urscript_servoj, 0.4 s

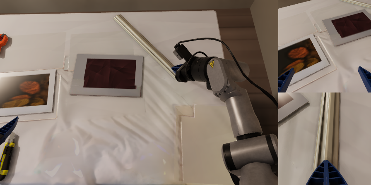R joints -58 -27 12 -45 120 -60 44, 614 -143 23, 47 47 -75, 71 -71 1, 0. L joints 18 51 55 -122 -88 -76 -66, 347 413 232, 76 -31 -57, -37 -93 1, 102. Camera 150 -19 841, 40 3 -92, 0 -100 -3
servoj([-1.0062, -0.4704, 0.2136, -0.7938, 2.0884, -1.0434, 0.7653]) # right
rq_move(255) # right
servoj([0.3102, 0.8841, 0.9623, -2.1366, -1.5408, -1.3345, -1.1468]) # left
rq_move(0) # left

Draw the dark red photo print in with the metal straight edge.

servoj([-0.9606, -0.4795, 0.2332, -0.9240, 2.1676, -1.0538, 0.9466]) # right
rq_move(124) # right
